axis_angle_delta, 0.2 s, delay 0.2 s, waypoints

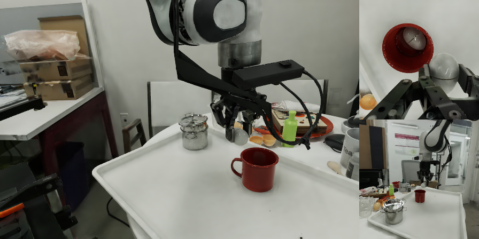R 586 -67 153, 0 -2 -100, -94 35 -1, 39. Camera 158 -371 423, 58 71 -39, 75 -66 -7

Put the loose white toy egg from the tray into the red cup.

position: 4.5 -3.1 -2.2; rotation: 0.31 0.02 -0.95 4.7; gripper: 0.1
